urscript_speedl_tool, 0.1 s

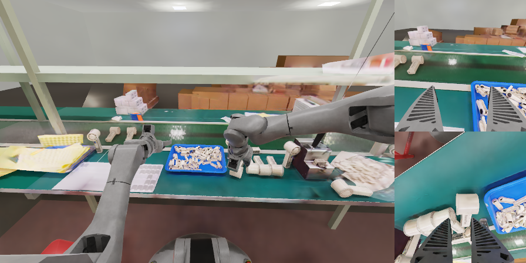R 223 512 638, 28 82 50, -87 0 49, 46. L -210 460 749, 1 44 90, 100 -2 0, 119. Base. Camera 605, 0 46 89, 100 0 0

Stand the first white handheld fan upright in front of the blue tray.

speedl(in_tool([0.000, 0.000, 0.000, 0.00, 0.00, 0.00]), a=5) # right
rq_move(155) # right
speedl(in_tool([0.000, 0.000, 0.000, 0.00, 0.00, 0.00]), a=5) # left
rq_move(3) # left
set_base([0.052, 0.003, 0.01])
